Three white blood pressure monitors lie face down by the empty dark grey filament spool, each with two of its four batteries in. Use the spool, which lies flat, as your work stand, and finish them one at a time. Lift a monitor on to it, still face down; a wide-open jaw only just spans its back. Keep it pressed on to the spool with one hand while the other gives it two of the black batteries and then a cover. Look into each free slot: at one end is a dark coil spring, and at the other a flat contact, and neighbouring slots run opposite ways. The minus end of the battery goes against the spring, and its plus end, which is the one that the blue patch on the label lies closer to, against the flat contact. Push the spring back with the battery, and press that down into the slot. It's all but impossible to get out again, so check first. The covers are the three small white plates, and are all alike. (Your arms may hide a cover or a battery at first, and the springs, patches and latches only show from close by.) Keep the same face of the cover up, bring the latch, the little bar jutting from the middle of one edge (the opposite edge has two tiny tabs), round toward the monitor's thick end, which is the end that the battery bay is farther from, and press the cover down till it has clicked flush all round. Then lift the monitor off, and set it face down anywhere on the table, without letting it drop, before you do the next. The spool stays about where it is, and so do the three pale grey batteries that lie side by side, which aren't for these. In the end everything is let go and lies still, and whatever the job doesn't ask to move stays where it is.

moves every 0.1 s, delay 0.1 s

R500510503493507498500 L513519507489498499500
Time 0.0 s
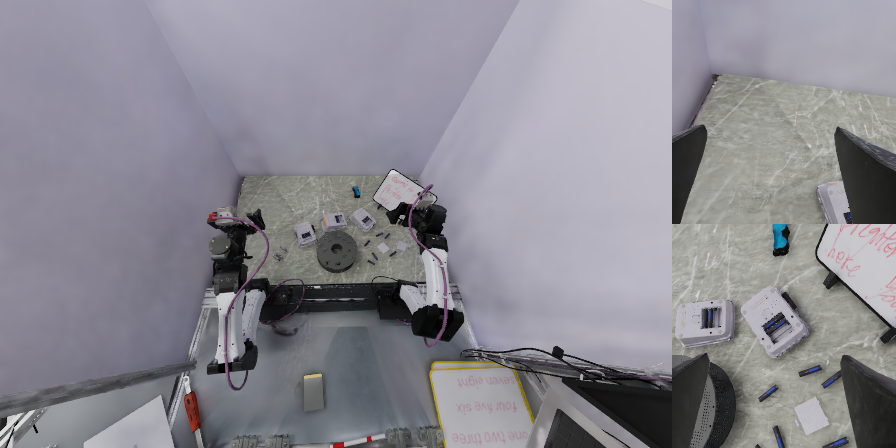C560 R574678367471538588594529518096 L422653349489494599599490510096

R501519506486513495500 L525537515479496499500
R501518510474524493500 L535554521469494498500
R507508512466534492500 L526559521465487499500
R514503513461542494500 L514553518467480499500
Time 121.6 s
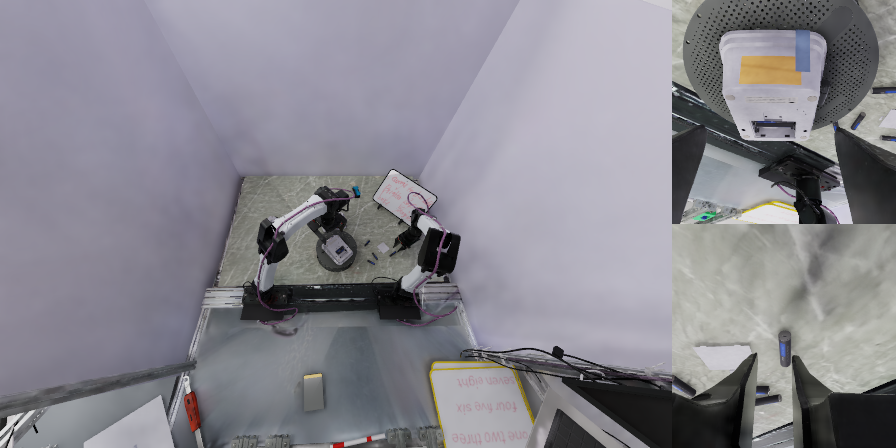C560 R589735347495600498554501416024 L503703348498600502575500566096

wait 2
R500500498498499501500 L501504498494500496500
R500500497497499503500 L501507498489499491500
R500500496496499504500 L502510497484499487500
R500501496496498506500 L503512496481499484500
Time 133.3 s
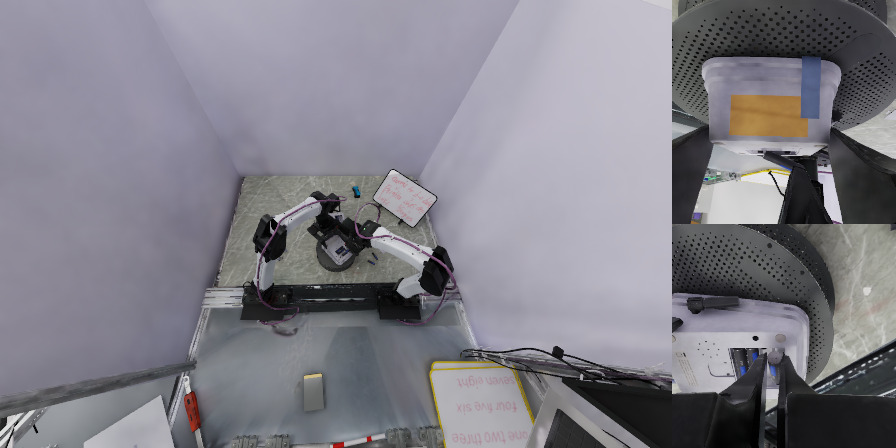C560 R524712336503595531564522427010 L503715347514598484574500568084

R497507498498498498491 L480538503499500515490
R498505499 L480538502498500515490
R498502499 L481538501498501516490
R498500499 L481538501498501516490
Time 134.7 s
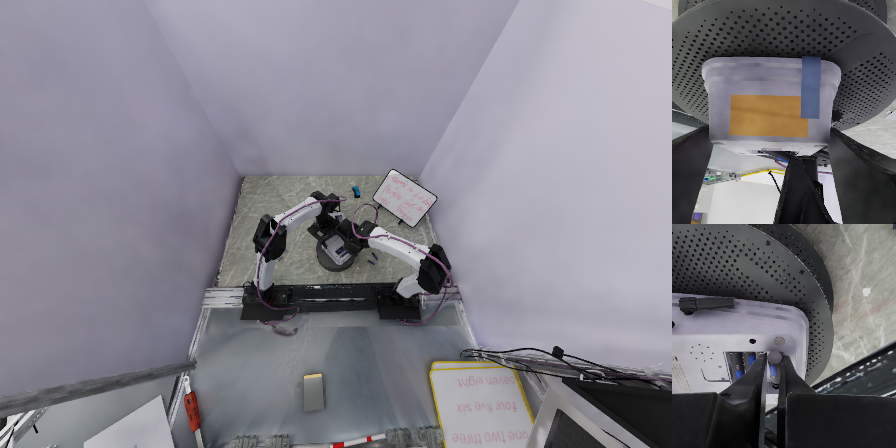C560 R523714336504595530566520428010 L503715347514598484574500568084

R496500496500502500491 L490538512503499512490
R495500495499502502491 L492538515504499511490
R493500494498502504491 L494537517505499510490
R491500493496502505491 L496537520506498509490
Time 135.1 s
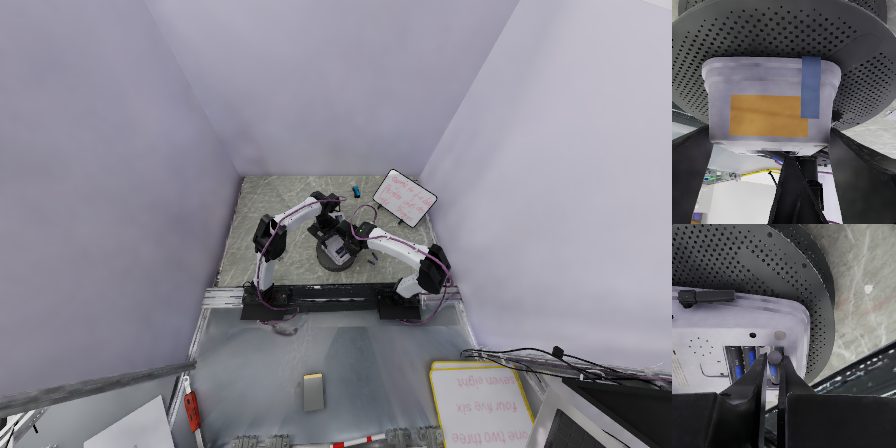C560 R522714335504595531567521428010 L503715347514598484574500568084

R491500492496502506491 L496537520506498509490
R489500491495502507491 L496537520506498509490
R486499490494501508491 L496537520506498509490
R484499488494501510491 L496537520506498509490
R484499488494501510491 L496537520506498509490
R485499489494501509491 L496537520506498509490
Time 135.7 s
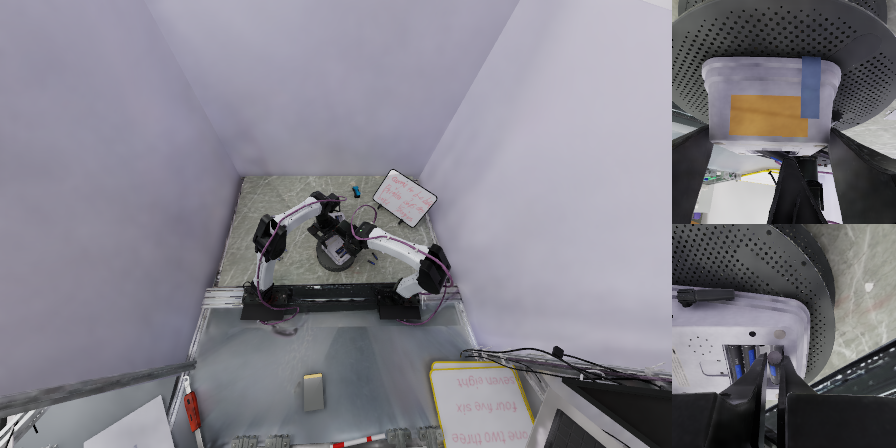C560 R522714335504595531566521428010 L503715347514598484574500568084

R485499489494501509491 L496537520506498509490
R485499489494501509491 L496537520506498509490
R485499489494501509491 L496537520506498509490
R485499489494501509491 L496537520506498509490
R485499490495500509491 L496537520506498509490
R486499490495500508491 L497537520506498509490
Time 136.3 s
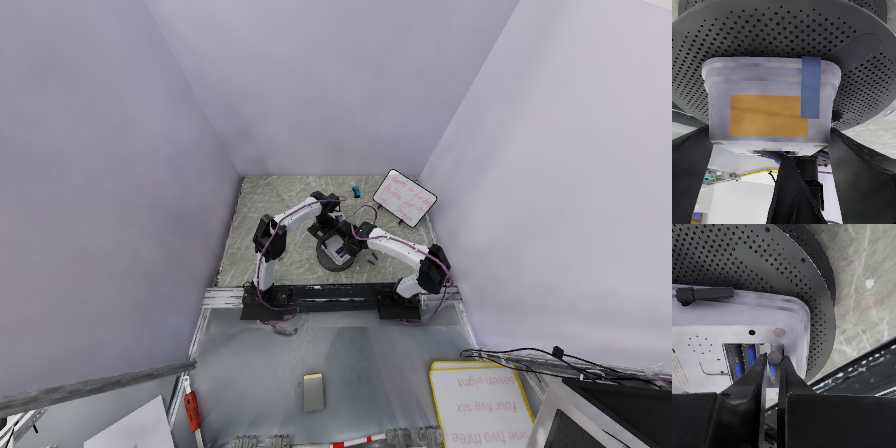C560 R522714335503595530565521427010 L503715347514598484574500567084

R486499490495499508491 L497537520506498509490
R486499491495499508491 L497537520506498509490
R486499490493498509491 L497537521506497508490
R485500489491497511491 L497536521506497508490
R485501489489497512491 L497536521506497508490
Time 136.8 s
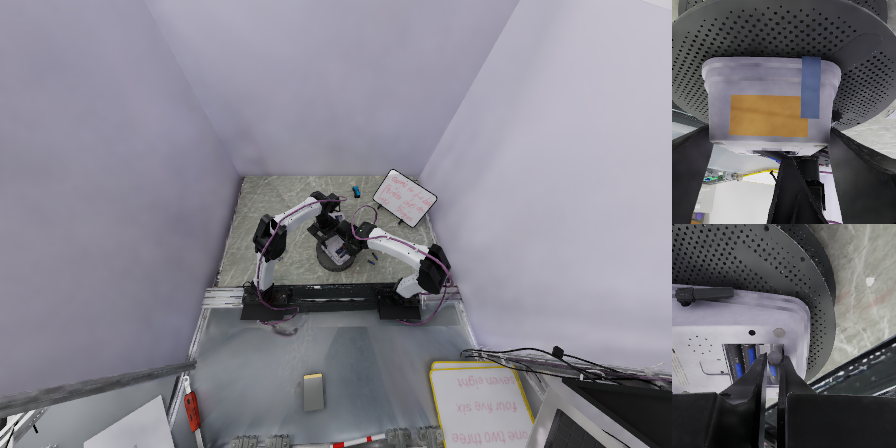C560 R522714334502596529565521426010 L503715347514598484574500567084

R486502489487496512491 L498536521506497508490
R488504490486495512491 L498536521506496508490
R489507490485495512491 L498536521506496508490
R490509490484494511491 L498536521506496508490
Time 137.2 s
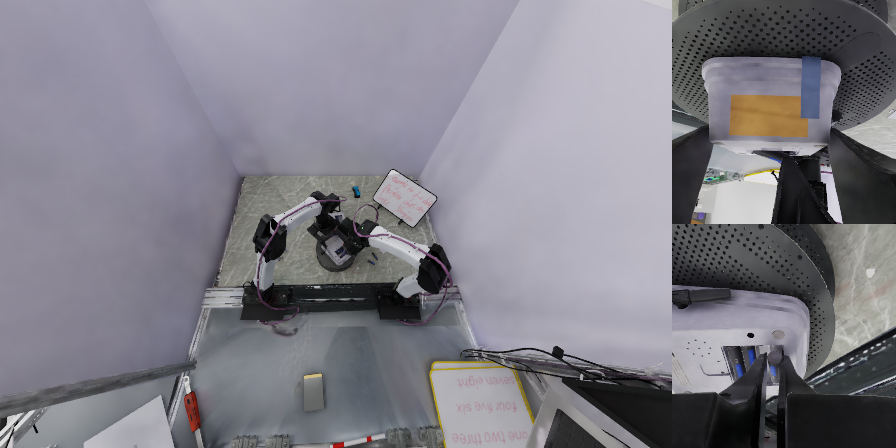C560 R522715334498597523563519424010 L503715347514598484575500566084

R492511490484494510491 L498536521506496508490
R492511490487494508491 L498536521506496508490
R493510489489495506491 L498536521506496508490
R498507493494496504491 L495537518505497510490
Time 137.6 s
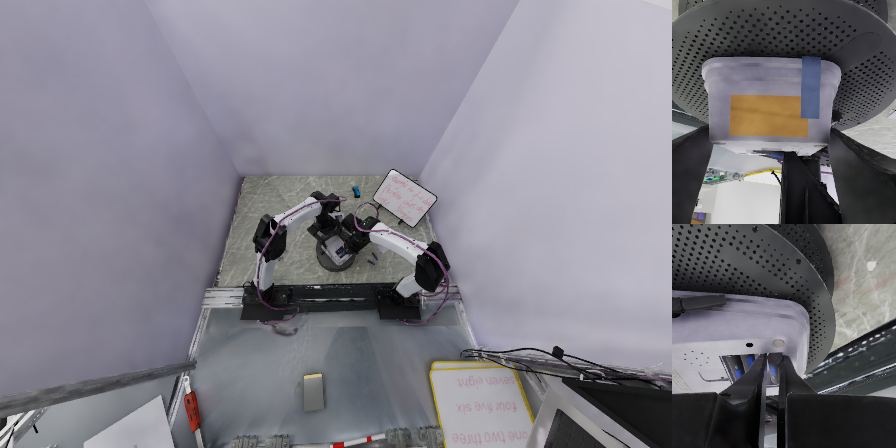C560 R522716335493599514563515424010 L503715347514598484575500566084

R503506497497498502491 L491538514503498511490
R508505500500499500491 L486538508501499513490
R513504504502500498491 L481538502498499516490
R513504504502500498514 L481538502498499516490
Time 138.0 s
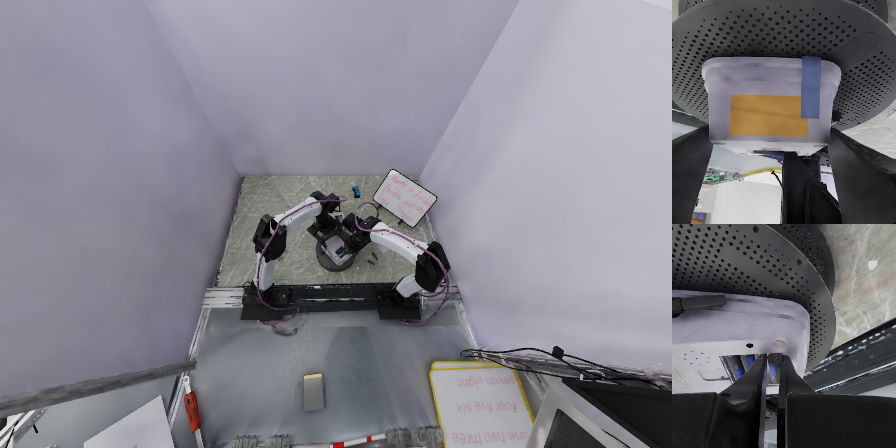C560 R522716335491599513563516424010 L503715347514598484575500566084

R512504503502500497509 L481538502498499516490
R511504502501499497508 L481538502498499516490
R513504502501500496500 L481538502498499516490
R513504503501500496500 L481538502498499516490
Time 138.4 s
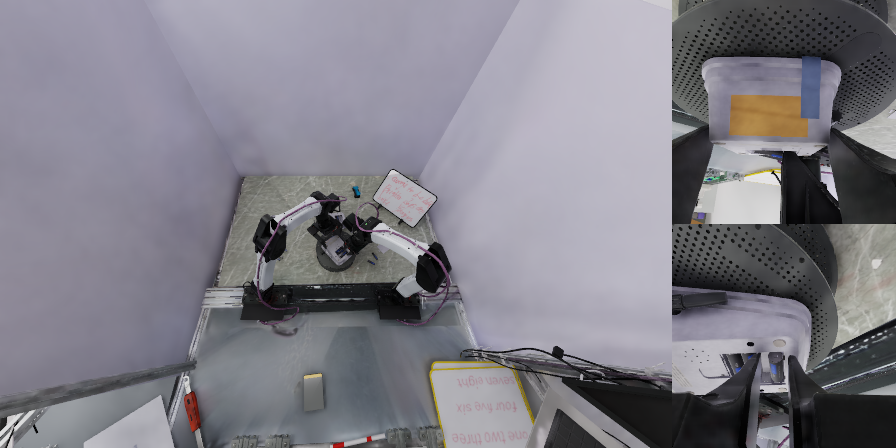C560 R521716335489598513563517424019 L503715347514598484575500566084

R513504503501500496500 L481538503498499516490
R513504503501500495500 L481538503498499516490
R511497501501501495500 L481538503498499516490
R509492500501501495500 L481538503499499515490
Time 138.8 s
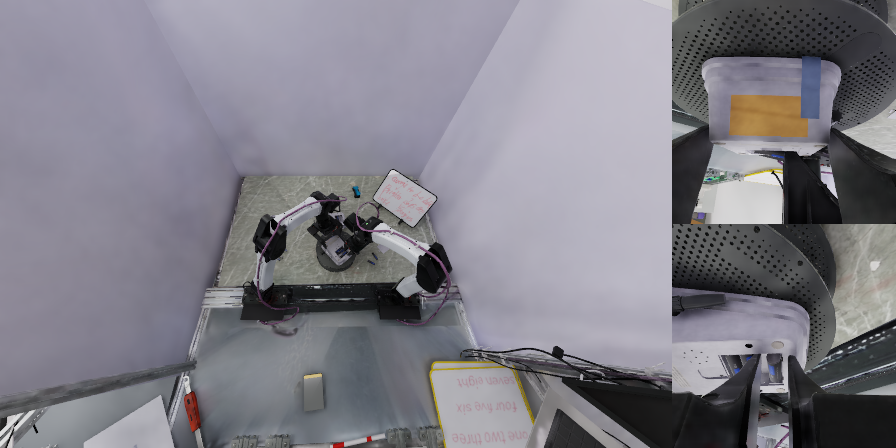C560 R522716335488598513564518425018 L503715347514598484575500566084

R508489500502501496500 L481538503499499515490
R503487501504499500500 L481538502498499516490
R498485503506498504500 L481538502498499516490
R495484503508497506500 L481538502498499516490
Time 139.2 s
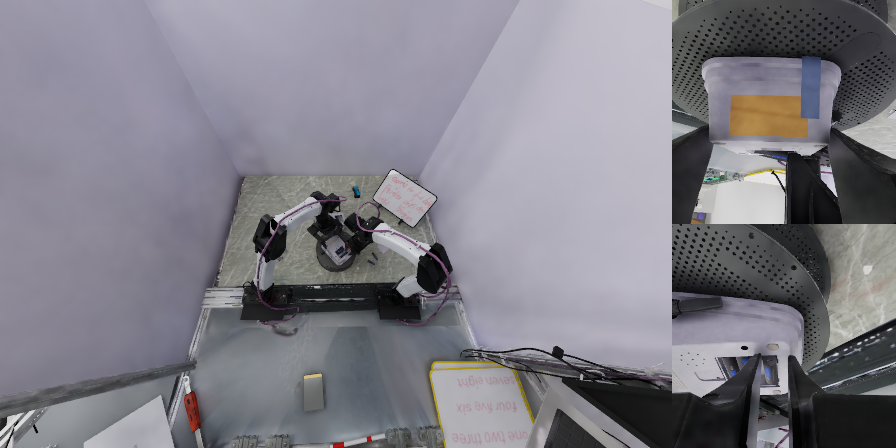C560 R523716335490598514564517425018 L503715347514598484575500566084

R494487503507497506500 L481538502498499516490
R493493503504498504500 L481538502498499516490
R491496503503498503500 L481538503498499516490
R491499503501499502500 L481538503498499516490
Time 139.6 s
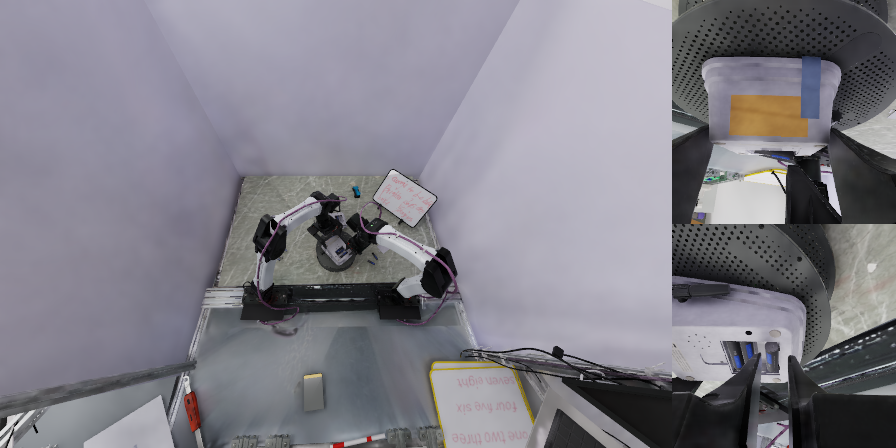C560 R523713334486597518565523427018 L503715347514598484575500566084

R492501502500499501500 L481538503498499516490
R493501502 L481538502498499515490
R493501502 L481538503499499515490
R493499502 L481538502498499516490
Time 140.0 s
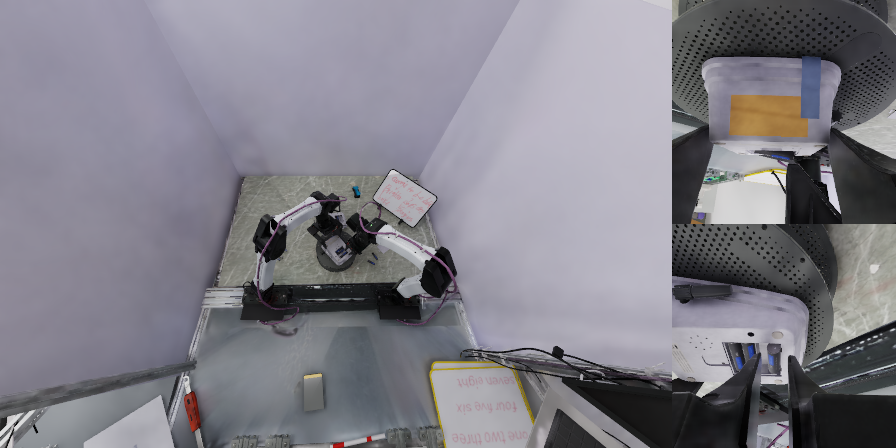C560 R523713335486597518565522427018 L503715347514598484575500566084

R493498502 L481538502498499516490
R493498502 L481538502498499516490
R493498502 L481538502498499516490
R493498502 L481538502498499516490
R494497502 L481538502498499516490
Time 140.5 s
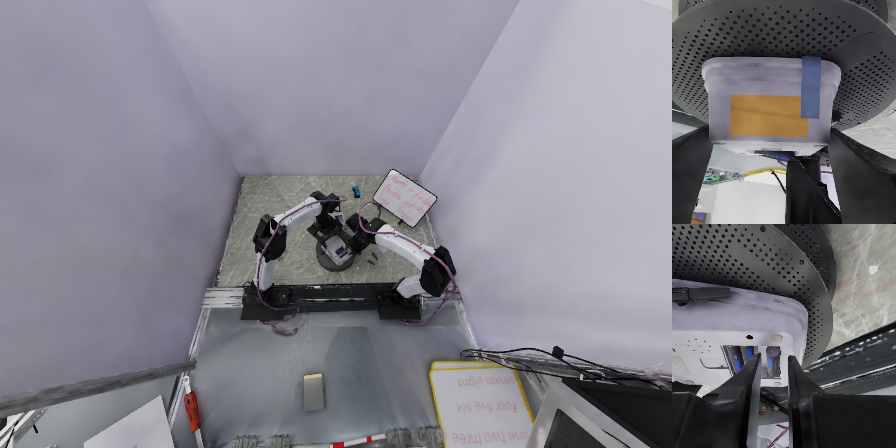C560 R523714335487598517565522427018 L503715347514598484575500566084

R494496502 L481538503498499516490
R495495502 L481538503498499516490
R496496501 L481538503498499516490
R497497500 L481538503499499515490
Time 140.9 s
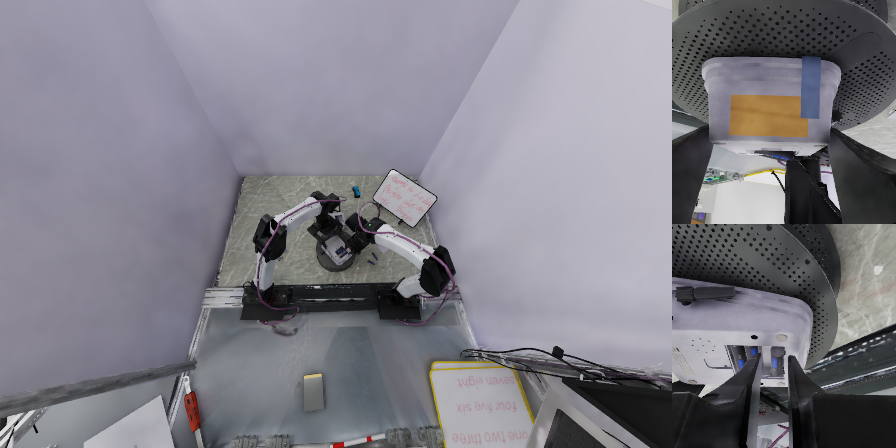C560 R522714335486597518565523428018 L503715347514598484575500566084

L481538503499499515490
L481538502498499516490
L481538502498499516490
L481538502498499516490
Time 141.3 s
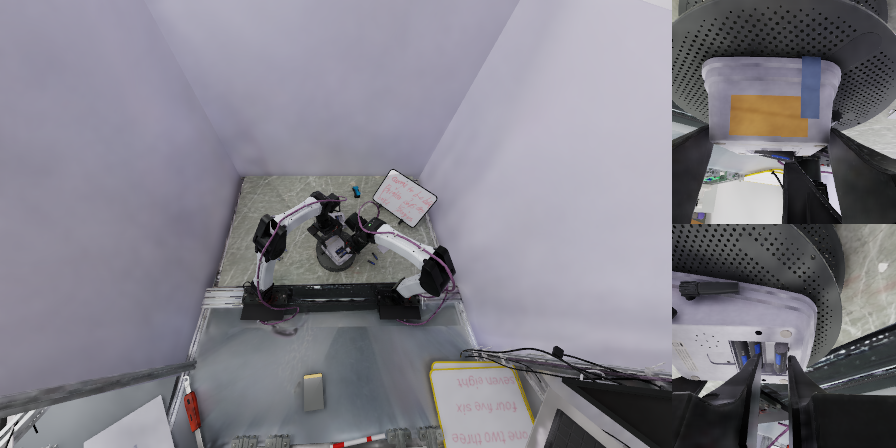C560 R522713335485597518565523428018 L503715347514598484575500566084

L481538502498499516490
R501500500500501500489 L481538502498499516490
R501500500500501500489 L481538502498499516490
R501500500500501500493 L481538503498499516490
L481538503498499516490
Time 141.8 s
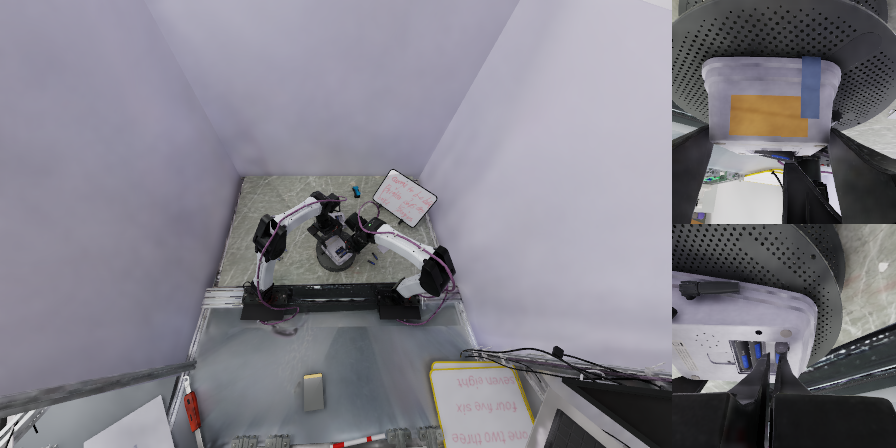C560 R521713335485597518565523428005 L503715347514598484575500566084

L481538503498499516490
L481538503499499515490
R499502498499501499500 L481538503499499515490
R498504496498502499500 L481538502498499516490
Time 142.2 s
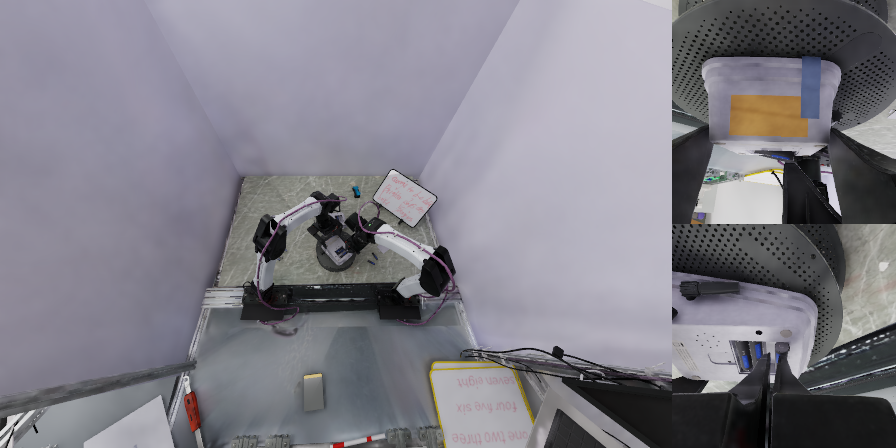C560 R521713335485597518565523428005 L503715347514598484575500566084

R498505496 L481538502498499516490
R499507497498501498500 L481538502498499516490
R501509498497501497500 L481538502498499516490
R501510498497500497500 L481538502498499516490
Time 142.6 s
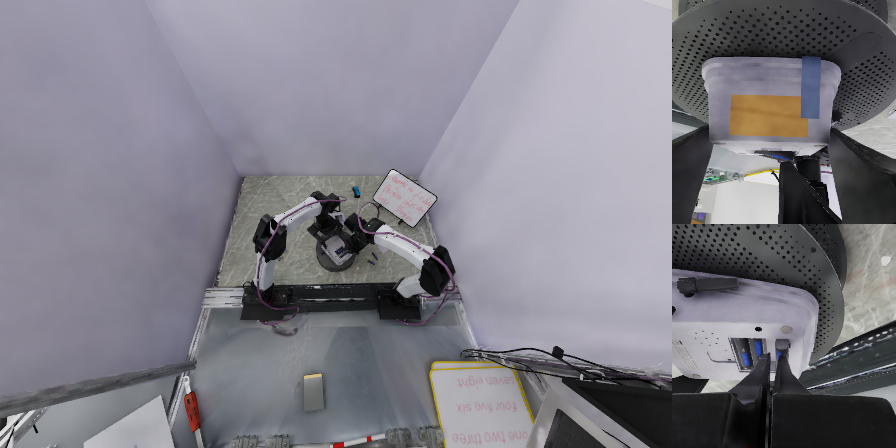C560 R521714335485597517564523427005 L503715347514598484575500566084

R501509498497500497500 L481538502498499516490
R501508498498500497500 L481538503498499516490
R502509498497500497500 L481538503498499516490
R502509498497500497500 L481538503498499516490
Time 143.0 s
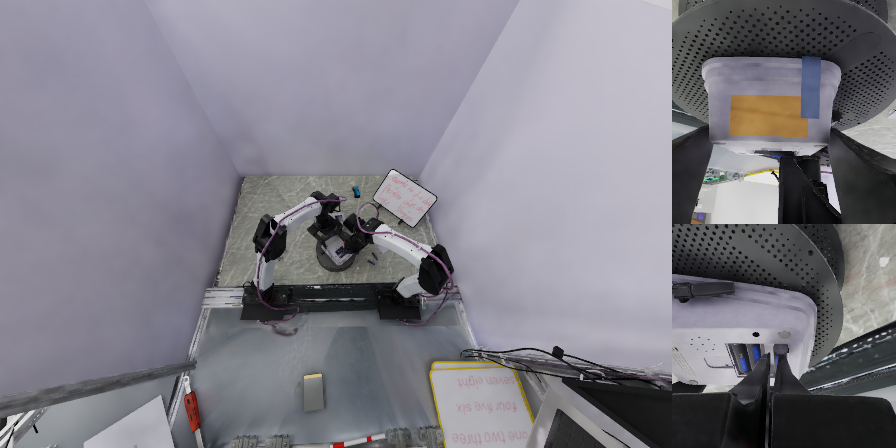C560 R520715335486598516564521426005 L503715347514598484575500566084

R502509498498500497500 L481538503498499515490
R503508498498500497500 L481538503499499515490
R503508498498500497500 L481538502498499516490
R503508498498500497500 L481538502498499516490
R503508498498500497500 L481538502498499516490
R503507498498500497500 L481538502498499516490
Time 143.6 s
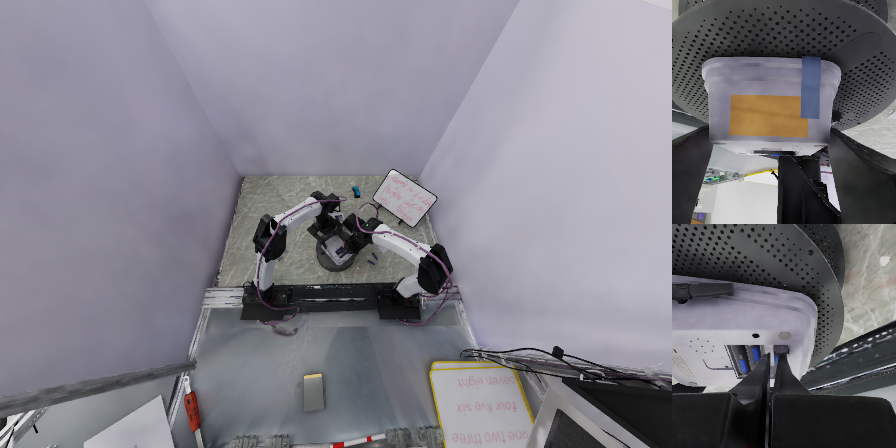C560 R520715334486598515564520426005 L503715347514598484575500566084

R503505499 L481538502498499516490
R503502499 L481538503498499516490
R503501499 L481538503498499516490
R503501499 L481538503498499516490
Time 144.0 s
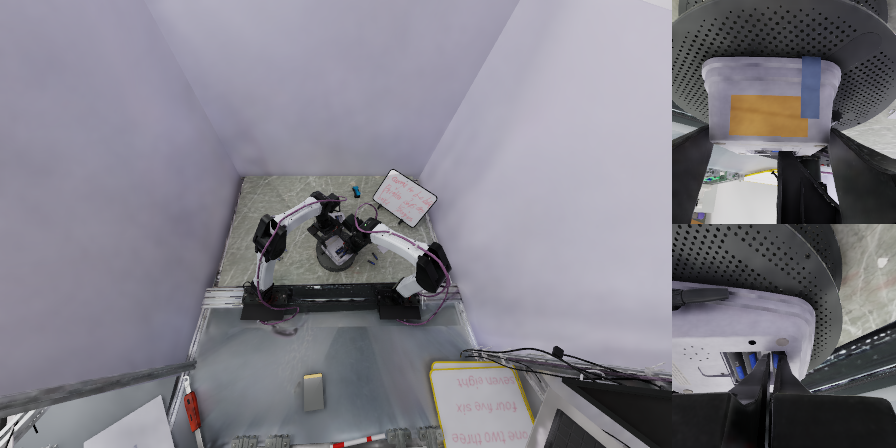C560 R520717334488598514564519426005 L503715347514598484575500566084

R503501499 L481538502499499515490
R503501499 L481538503499499515490
R502501500 L481538502498499516490
R502501500 L481538502498499516490
L481538502498499516490
L481538503498499516490
R499502498501500500500 L481538503498499516490
R496504495502499501500 L481538502498499516490
R497504495502499501494 L481538502498499515490
R498504494500500501494 L481538503499499515490
R498504495 L481538502498499516490
R497504497 L481538502498499516490
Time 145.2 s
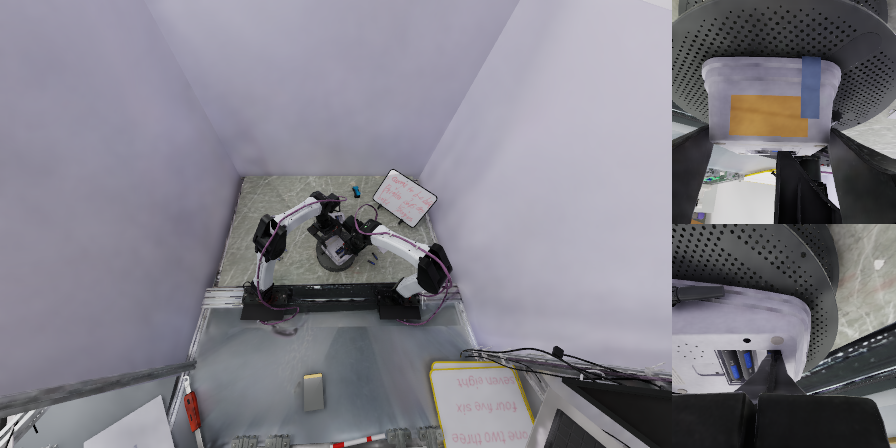C560 R521717333489598516565519426000 L503715347514598484575500566084

R497504497 L481538502498499516490
R497504497 L481538503498499516490
R502512496498500499500 L481538502498499516490
R506520496497500496500 L481538502498499516490
R506519496497500496500 L481538502498499515490
R506519496497500496500 L481538503498499516490
R502507497499500499500 L481538503498499516490
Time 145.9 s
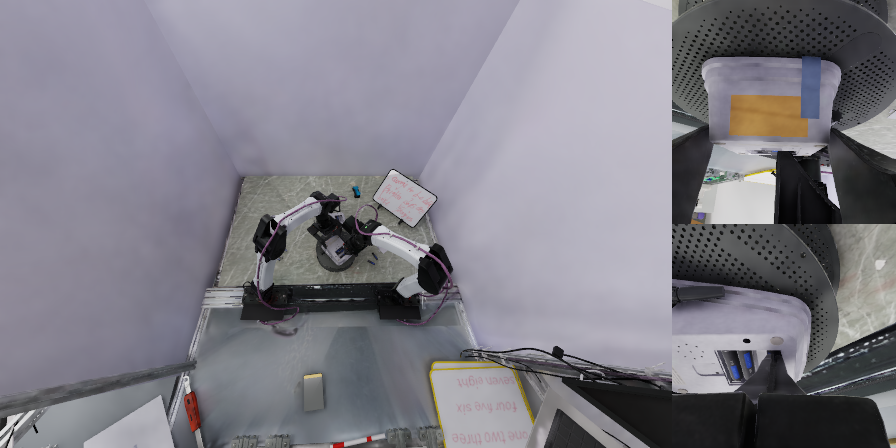C560 R521717333488598516564520426000 L503715347514598484575500566084

R498496499500500502500 L481538502498499516490
R499489498500500502514 L481538502498499516490
R500482497500500501514 L481538502498499516490
R512467498500492500513 L481538503499499515490
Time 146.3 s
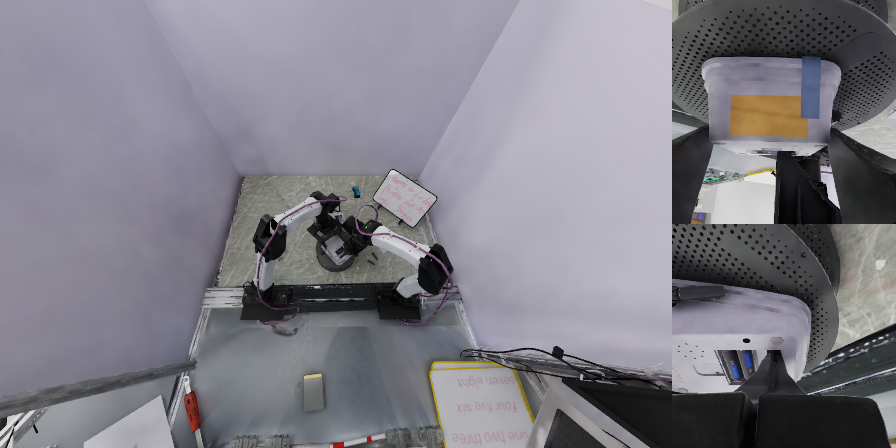C560 R520716334487598517564521426006 L503715347514598484575500566084

R525453499499483498500 L481538503498499516490
R548456503499465495500 L481538502498499516490
R566466505500451494500 L481538502498499516490
R574491501500438491500 L481538502498499516490
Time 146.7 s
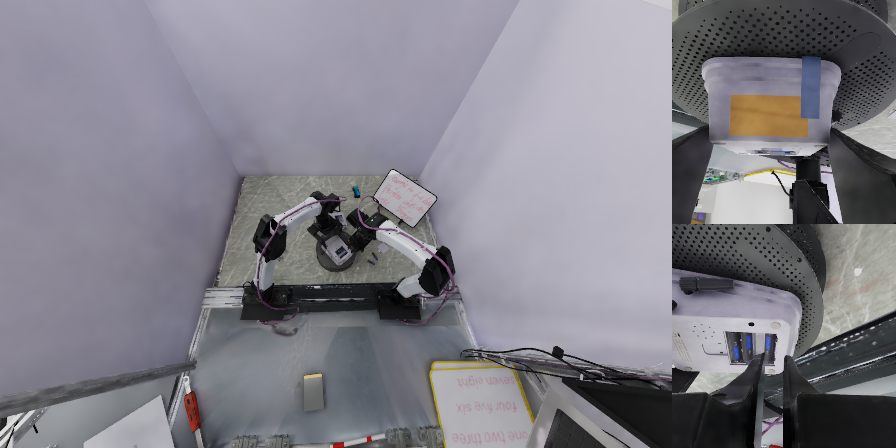C560 R528708336490598516574518436013 L503715347514598484575500566084

R572508496500429490500 L481538503498499516490
R559531495502424491506 L481538503498499516490
R551549497504423492506 L481538503498499516490
R542562503508423495509 L481538503499499515490
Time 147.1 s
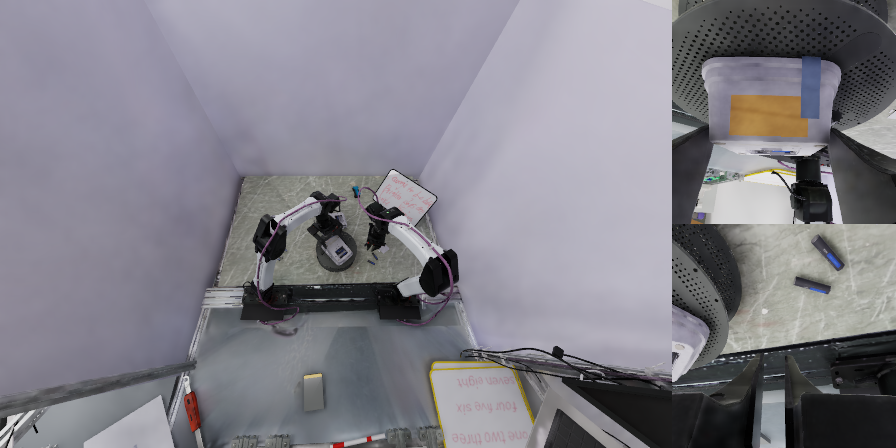C560 R550713336496600508598505483016 L503715347514598484575500566084

R534566513512425499505 L482538503499499515490
R517547522514445504500 L481538502498499516490
R503527528514464506500 L481538502498499516490
R492509530513480508500 L481538502498499516490
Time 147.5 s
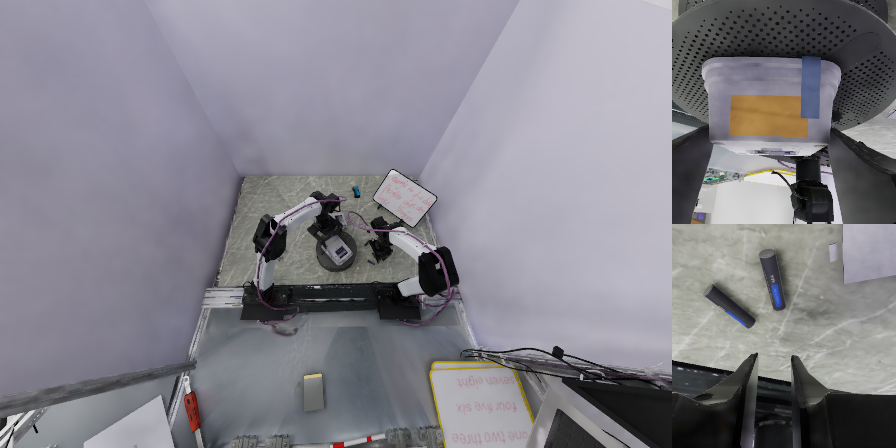C560 R564733332498600505589499546023 L503715347514598484575500566084

R490504524510489507500 L481538502498499516490
R492503514506494506500 L481538502498499516490
R493501509504497506500 L481538503498499516490
R493500508503498505500 L481538503498499516490
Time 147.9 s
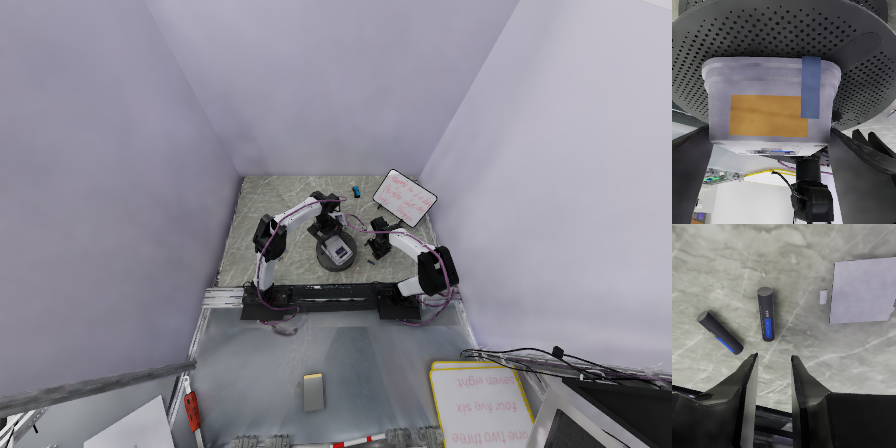C560 R563735336496599511585498552023 L503715347514598484575500566084

R493499507502498505500 L481538503498499516490
R494499507502498505500 L481538503499499515490
R494499506502499505500 L481538503499499515490
R496498505501499504500 L481538502498499516490
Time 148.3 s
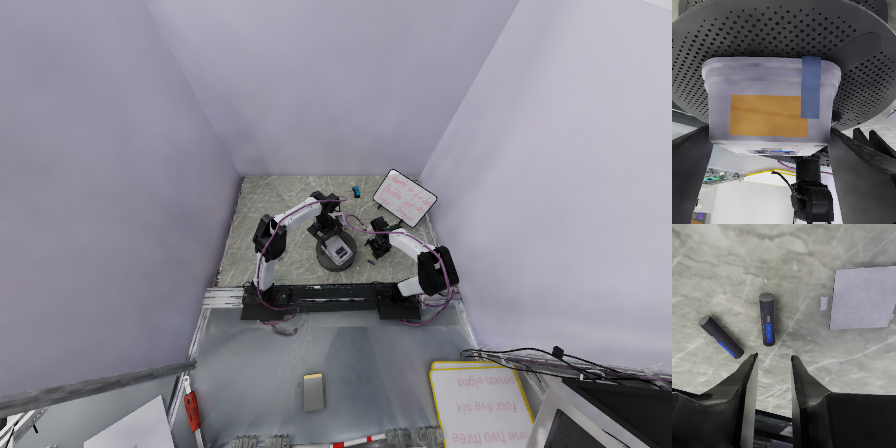C560 R562735337494599512585499553023 L503715347514598484575500566084

R497499503 L481538502498499516490
R498499501 L481538502498499516490
R499499501 L481538502498499516490
L481538502498499516490
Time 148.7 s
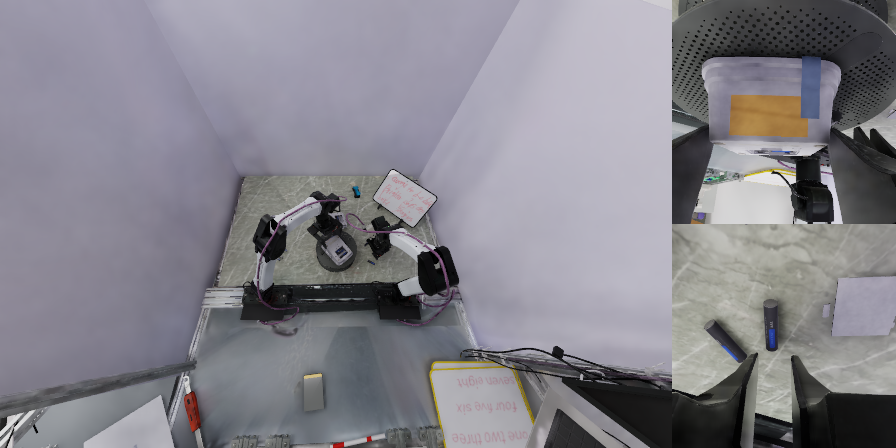C560 R561735337491599513584501554023 L503715347514598484575500566084

L481538503498499516490
L481538503498499516490
L481538503498499516490
L481538503499499515490
L481538503499499515490
L481538502498499516490
L481538502498499516490
L481538502498499516490
L481538503498499516490
L481538502498499516490
L481538502498499516490
L481538502498499516490
L481538503498499516490
L481538503498499516490
L481538503498499516490
R499504499 L481538502499499515490
R499507498500501500500 L481538503499499515490
R498510498 L481538502498499516490
R497512497 L481538502498499516490
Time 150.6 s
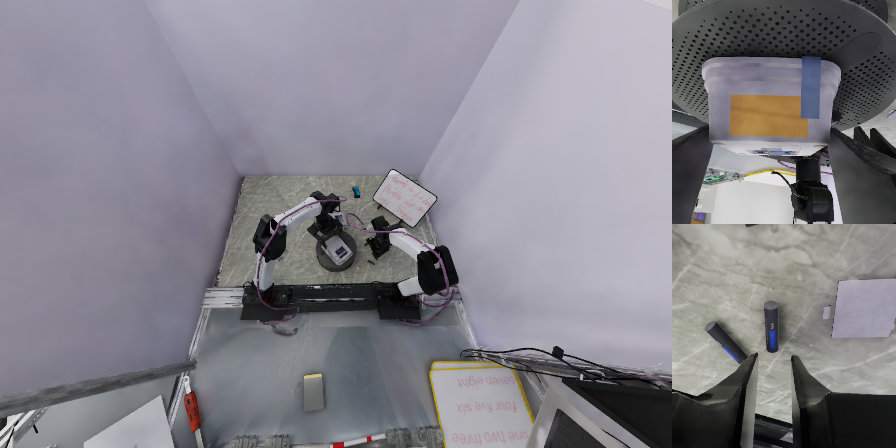C560 R561735338491599513584501554023 L503715347514598484575500566084

R498511496 L481538502498499516490
R499513494 L481538503498499516490
R500514493 L481538503498499516490
R500514493 L481538502498499516490
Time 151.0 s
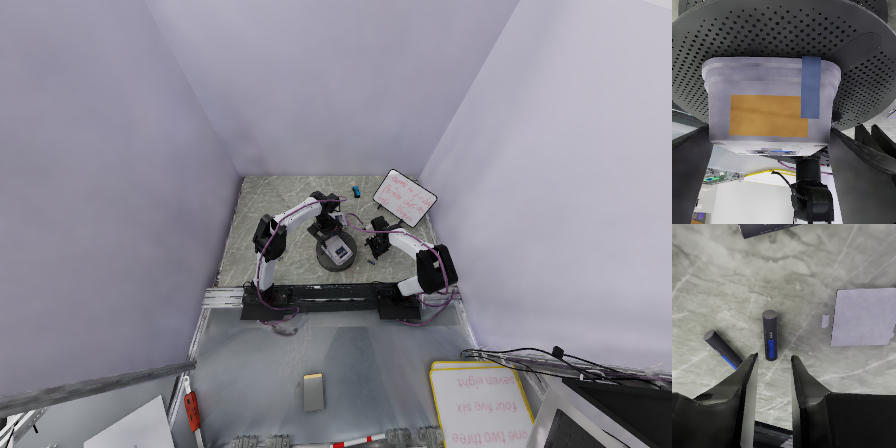C560 R561737339490599514584501554023 L503715347514598484575500566084

R500513493 L481538502498499516490
R500510494 L481538503498499516490
R499508494 L481538503498499516490
R500508493 L481538503498499516490
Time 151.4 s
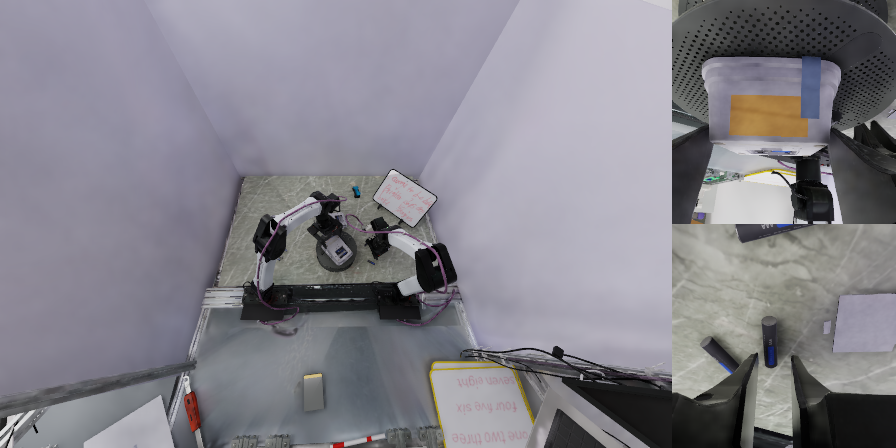C560 R561738339490599514584501554023 L503715347514598484575500566084

R500508493 L482538503499499515490
R500508492 L482538503499499515490
R500506493 L481538502498499516490
R500503496 L481538502498499516490
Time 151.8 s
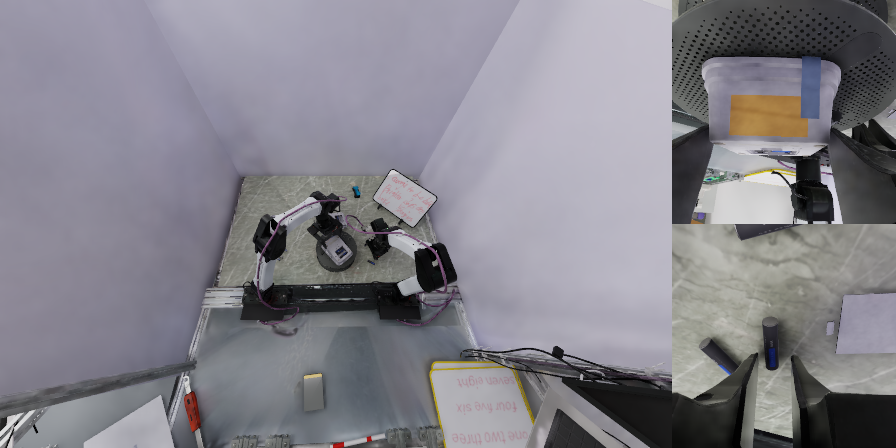C560 R561740338490599513585501553023 L503715347514598484575500566084

L481538503498499516490
L481538503498499516490
L481538503498499516490
L481538503498499516490
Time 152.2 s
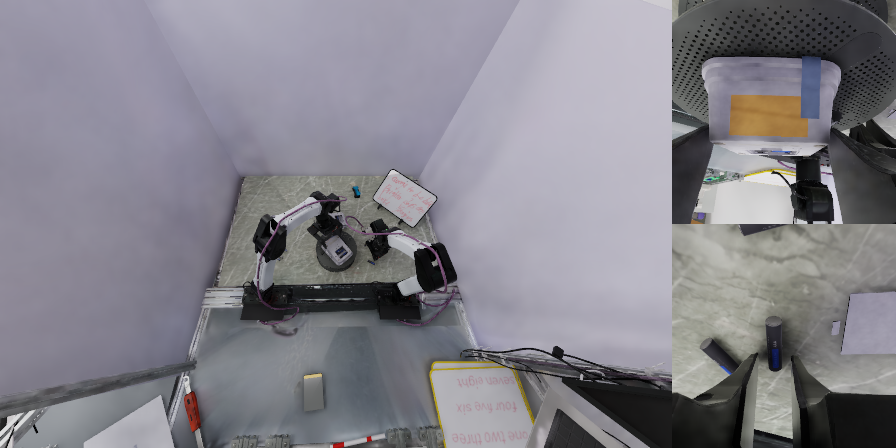C560 R561740337490599513585501553023 L503715347514598484575500566084

L481538502498499516490
R500499500500500500477 L482538503499499515490
R500499500500500500477 L482538503499499515490
R500499500500500500485 L481538502498499516490
R500499500500500500491 L481538502498499516490
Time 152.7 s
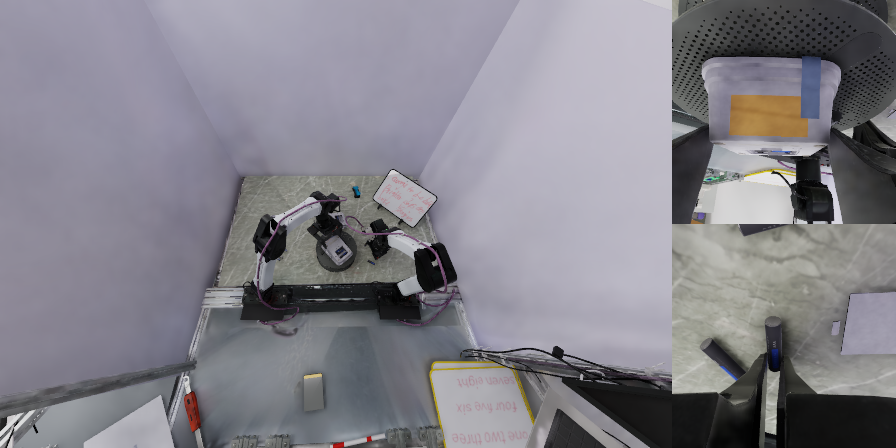C560 R561740337490599513585501553009 L503715347514598484575500566084

R500499500500500500491 L481538502498499516490
R500499500500500500491 L481538503498499516490
L481538503498499516490
L481538503498499516490
R496476499499505500491 L481538503498499515490
R493454499497510500491 L481538503499499515490
R483434499493524502491 L481538502498499516490
R475425499490536503491 L481538502498499516490
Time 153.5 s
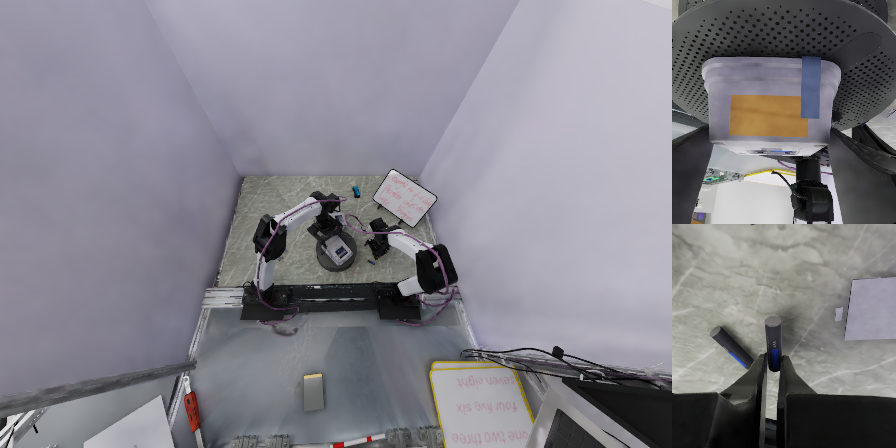C560 R559734337491599512587502549009 L503715347514598484575500566084

R469431488484546505491 L481538502498499516490
R465439477479552507491 L481538502498499516490
R455454473477556510491 L481538502498499516490
R444463473477559513491 L481538503498499516490
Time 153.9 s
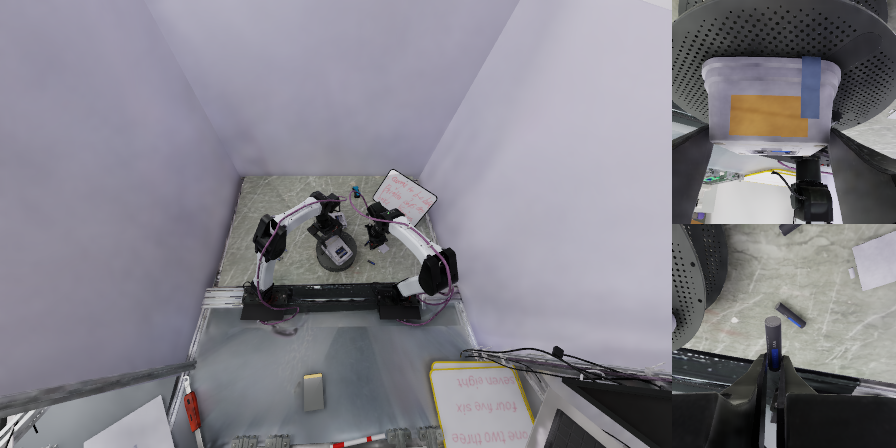C560 R549713339488599511599510513009 L503715347514598484575500566084

R434478475480558515491 L481538503498499516490
R427487479483557516491 L481538502498499516490
R423494485487556517491 L481538502498499515490
R420497491491556518491 L481538503498499516490
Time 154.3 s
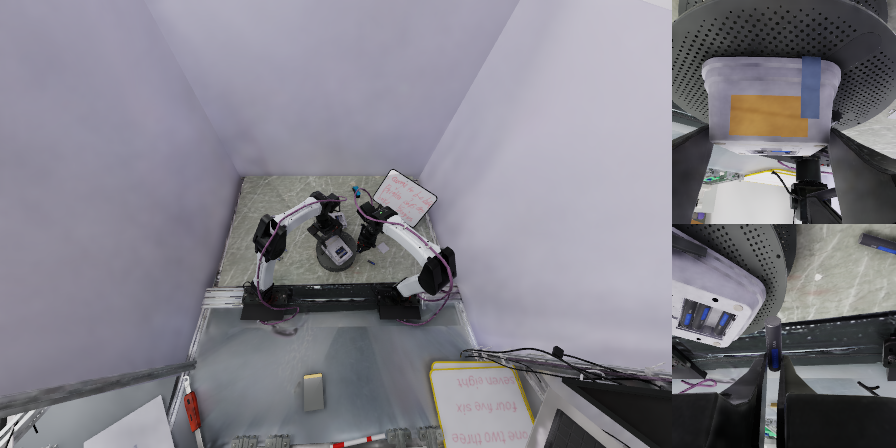C560 R528706331479598503588520458009 L503715347514598484575500566084

R442503498494543514491 L481538503498499516490
R465505504496530511491 L481538502498499516490
R484503511499519508491 L482538502498499516490
R493502510500511506491 L481538503498499515490
